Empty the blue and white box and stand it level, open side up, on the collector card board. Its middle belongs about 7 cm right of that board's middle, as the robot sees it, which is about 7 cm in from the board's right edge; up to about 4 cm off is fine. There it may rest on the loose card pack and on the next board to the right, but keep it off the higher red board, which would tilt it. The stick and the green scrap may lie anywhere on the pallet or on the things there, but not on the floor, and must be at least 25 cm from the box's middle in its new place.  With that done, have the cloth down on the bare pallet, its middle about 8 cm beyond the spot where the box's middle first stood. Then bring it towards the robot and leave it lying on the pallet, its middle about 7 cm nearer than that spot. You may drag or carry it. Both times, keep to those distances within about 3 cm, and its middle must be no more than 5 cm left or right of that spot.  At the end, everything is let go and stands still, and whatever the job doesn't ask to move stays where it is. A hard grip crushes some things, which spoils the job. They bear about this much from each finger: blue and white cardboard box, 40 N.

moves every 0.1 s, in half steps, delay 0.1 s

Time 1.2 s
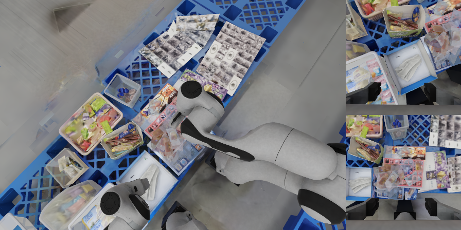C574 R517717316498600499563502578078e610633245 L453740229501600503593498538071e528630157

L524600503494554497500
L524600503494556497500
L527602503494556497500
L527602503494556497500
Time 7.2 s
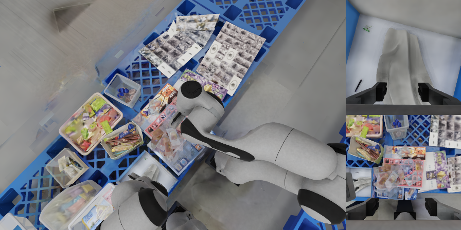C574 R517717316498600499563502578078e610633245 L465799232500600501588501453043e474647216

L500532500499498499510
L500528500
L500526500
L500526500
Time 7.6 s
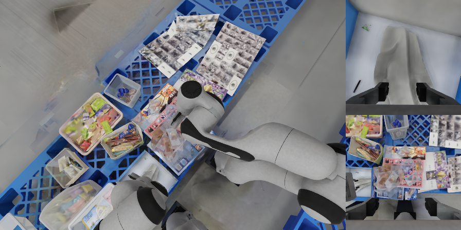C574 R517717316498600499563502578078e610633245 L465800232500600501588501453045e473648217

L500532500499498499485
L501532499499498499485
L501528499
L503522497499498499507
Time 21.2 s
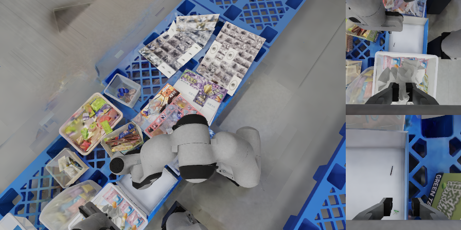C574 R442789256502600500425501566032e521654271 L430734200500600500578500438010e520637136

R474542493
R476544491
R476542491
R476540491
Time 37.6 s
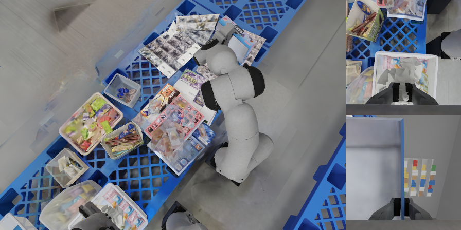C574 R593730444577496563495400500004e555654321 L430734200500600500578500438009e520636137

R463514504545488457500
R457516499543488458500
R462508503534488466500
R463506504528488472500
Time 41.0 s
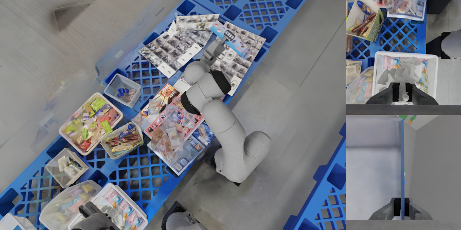C574 R583738440562444555459417462004e537680328 L430734200500600500578500438009e520636137

R504432466455500543500
R502442459451498545500
R501454455451496545500
R501470452451494545500
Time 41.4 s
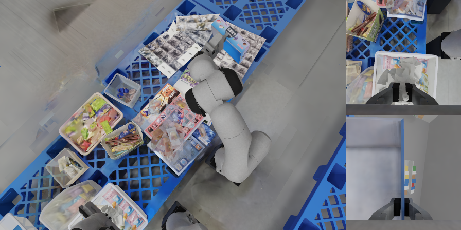C574 R583730439572467561477406476004e542664322 L430734200500600500578500438009e520636137

R498482452452492543500
R499492453452492543500
R502498453452494543500
R501502455452494543500 Le497506489
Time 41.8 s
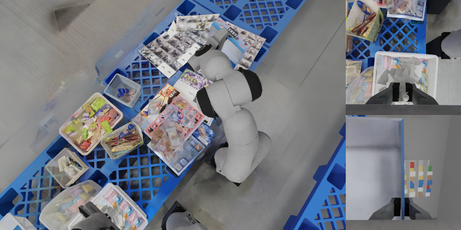C574 R583727436575496566499400496004e551649314 L430734200500600500578500438009e520637137

R498504455454494542500 Le497506489
R495508455455494543500
R492512455455492543500
R491522457455492543500
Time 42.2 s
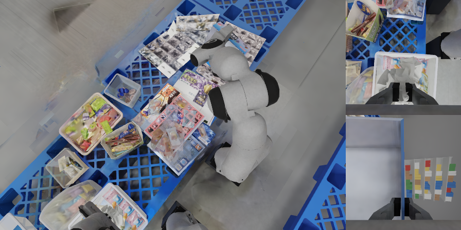C574 R584729433573525564520403515004e560642309 L430734200501600500578499437009e520637136

R490530455455490543500
R490542455457490542500
R490552455457490542500
R488560454458490540500 L503498511
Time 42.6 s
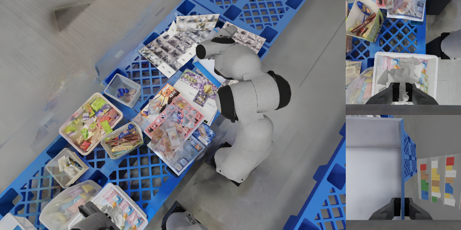C574 R584733430565550557538413532004e565639308 L430735200501600500578499438009e519637136

R487564455459490541500 L508498524
R484568458461488540500 L519500550
R486572462465488538500 L527502574
R486562468472488531500 L527502574
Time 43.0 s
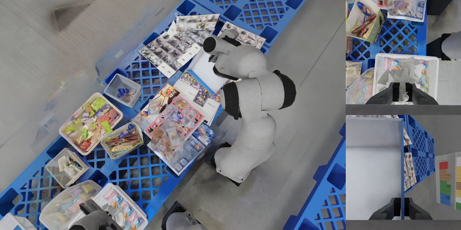C574 R584744425550575543556434549004e569639310 L431735203501600500578499438009e517637136

R486566474474488528500 L532506584
R485568475474488528500 L534512588
R483568477474488528500 L534516591
R485574478474488528500 L534520593
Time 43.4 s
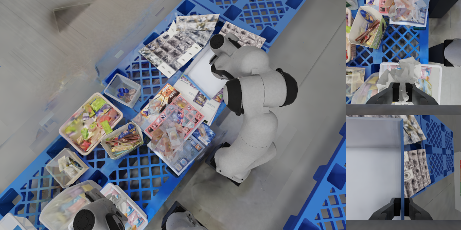C574 R584754421538587532565450557004e572641313 L435733215499600500577501437009e513636137

R485578478474488528500 L534522596
R485576481477488528500 L531520593
R485580484477488528500 L527528592
R487582488479488529500 L524538592
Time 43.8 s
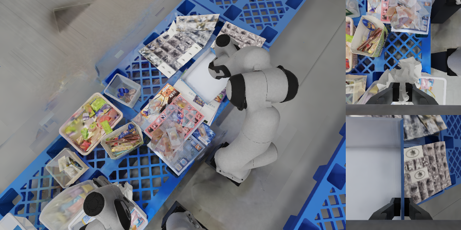C574 R583766417525595520570468564004e576645318 L441735228500600501577501437009e508633143

R487578493479488529500 L521544587
R487582496477490528500 L517564576
R486584498477490528500 L516578566
R484580499479490526500 L511586556
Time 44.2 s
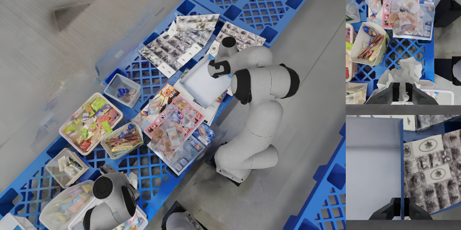C574 R583779414511599508573486567004e582650325 L445740240500600501577501436009e503629154

R485562502484490521500 L505588539
R486542506491490513500 L500582524
R486522509495490509500 L495570514
R483510509499490507500 L493558507
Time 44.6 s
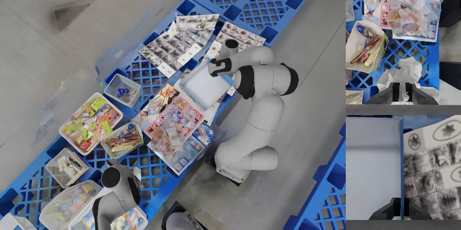C574 R583789413503600500574498567004e587657330 L448749245500600500577500436009e499627167

R483502509499490507500 L493548505
R485500508499490507500 L493540505
R488498508500490506500 L494530503
R489498506500490506500 L494528503
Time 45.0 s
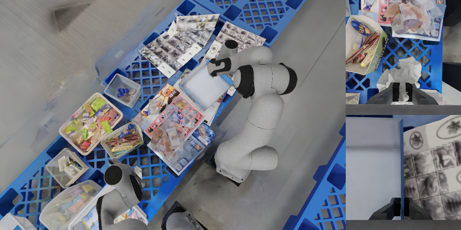C574 R582792413501600499574500568004e587659332 L448756246500600499578500437009e498627176

R489498506500490506500 L496528502
R489498506500490506500 L496532502
R489498506500490506500 L494534500
R487498505500492506500 L494532500
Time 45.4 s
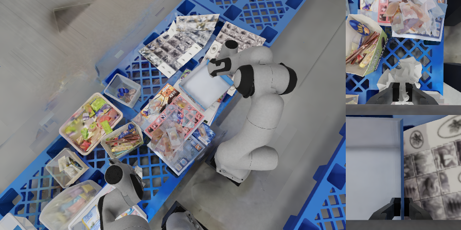C574 R583793413501600498574501568004e588659332 L448758247500600500578500438009e498627179

R487498505499492504500 L494526497
R487498505499492504500 L494520497
R487496505500490503500 L494516497
R487496505502490504500 L494514497
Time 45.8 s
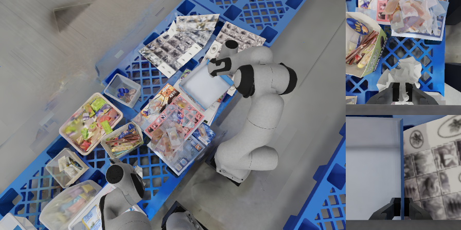C574 R583793413500600498573501568004e588660332 L448760247500600499578499437009e497627182

R489496503500492503500 L496514499
R494496503 L496514499
R500496503 L497512497
R501496501 L499508499
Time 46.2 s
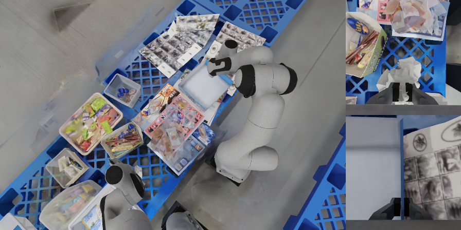C574 R581793414499600498571502570004e589660333 L447761247500600500578500438009e497627184

hold
hold
L503496503
L503494503
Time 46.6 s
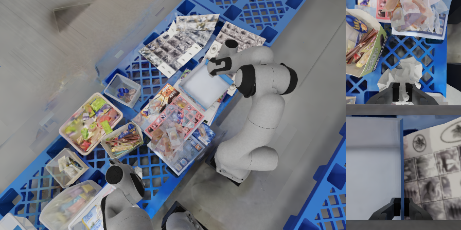C574 R581793414499600498571502570004e589660333 L447762246500600499578500438009e497627185

L503494503
L501496501
L501496501
L501496501
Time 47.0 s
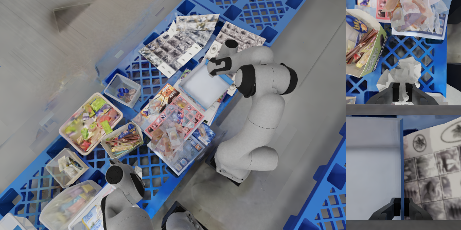C574 R581793414499600498571502570004e589660333 L447762246500600499578500438009e497627185

L501496501
L501496501
L503496500
L503496500
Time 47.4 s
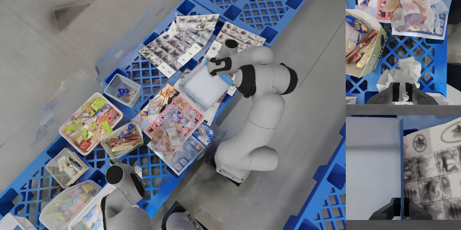C574 R581793414499600498571502571004e589660333 L447762247500600499578500438009e497627185

L503496500
L503496500
L501496499
L501496499
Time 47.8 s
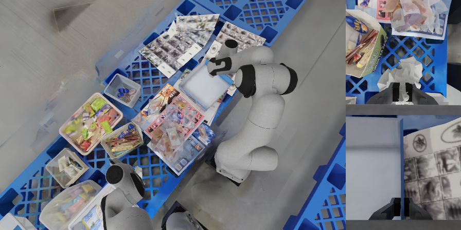C574 R581793414499600498571502571004e589660333 L447762247500600499578500437009e497627185

L501496499
L501496499
hold
hold
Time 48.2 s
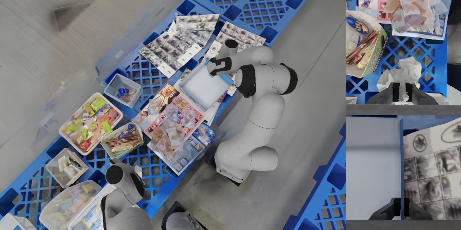C574 R581793414499600498571502571004e589660333 L447761247500600500578500437009e497627185

L501500496
L501502496
hold
hold
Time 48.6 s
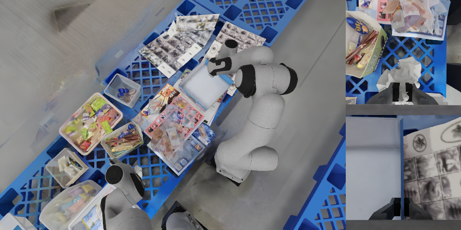C574 R581793414499600498571502571004e589660333 L447761247500600500578500438009e497627185

hold
hold
hold
hold
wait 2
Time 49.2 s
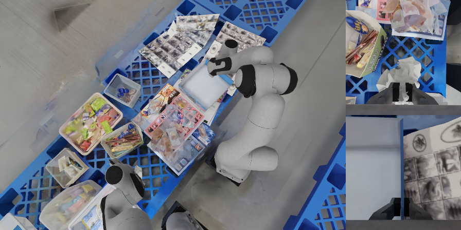C574 R581793414499600498571502571004e589660333 L447761247500600500578499438009e497627184

hold
hold
hold
hold
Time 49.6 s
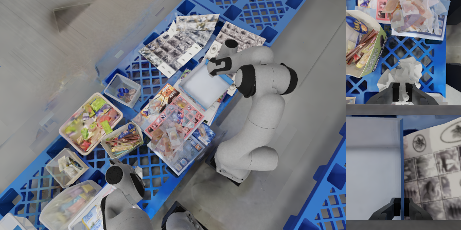C574 R581792414499600498571502571004e589660333 L447761247501600500578499438009e497627184

hold
hold
hold
hold
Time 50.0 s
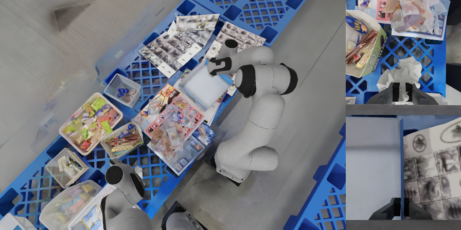C574 R581792414499600498571502571004e589660333 L447761247501600500578499438009e497627184

hold
hold
hold
hold
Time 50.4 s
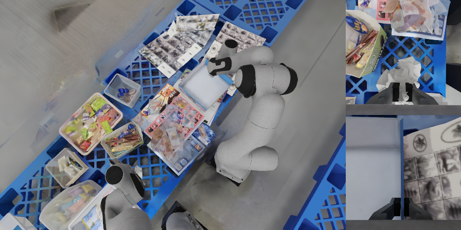C574 R581792414499600498571502571004e589660332 L447761247501600500578499438009e497627184

hold
hold
hold
hold
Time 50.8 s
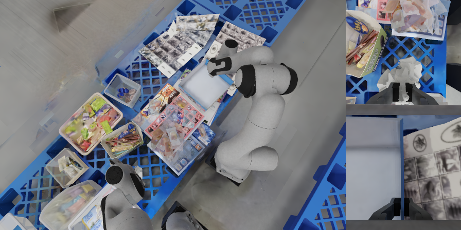C574 R581792414499600498571502571004e589660332 L447761247500600500578500438009e497627185

hold
hold
hold
hold
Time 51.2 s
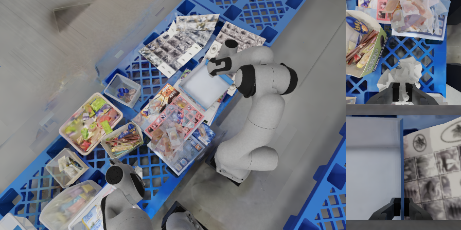C574 R581792414499600498571502571004e589660332 L447761247500600500578500438009e497627185

hold
hold
hold
hold
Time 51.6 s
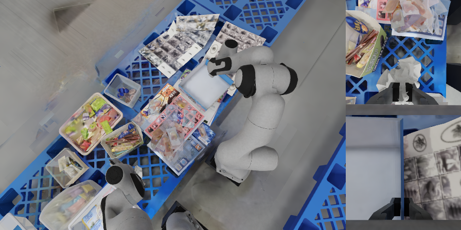C574 R581792414499600498571502571004e589660332 L447761247500600500578500438009e497627185

hold
hold
hold
hold
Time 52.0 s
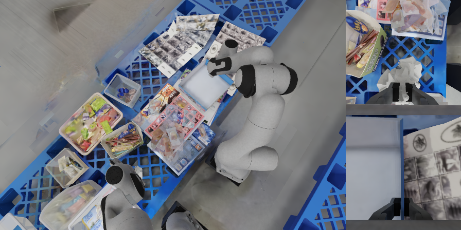C574 R581792414499600498571502571004e589660332 L447761247500600500578500438009e497627185

hold
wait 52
R500502500500500500528
R500502500500500500528
R500502500500500500519
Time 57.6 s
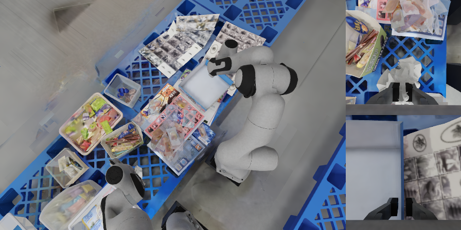C574 R581792414499600498571502571012e589660332 L447761247500600500578500438009e497627184

R500502500
R500502500
R500502500
R500490500
